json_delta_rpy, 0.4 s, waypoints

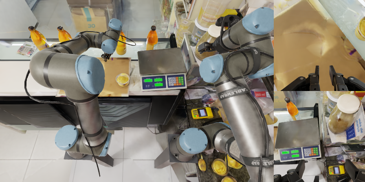R 371 -376 424, 50 -2 -87, -1 -100 2, 88. L 572 196 136, 6 33 -94, 86 -50 -12, 26. Camera -170 -32 956, 51 1 -86, 2 -100 1

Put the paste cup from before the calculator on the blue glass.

{"left": {"position": {"x": -70.9, "y": -157.2, "z": -27.7}, "rotation": {"roll": -14.2, "pitch": 13.0, "yaw": -6.9}}}
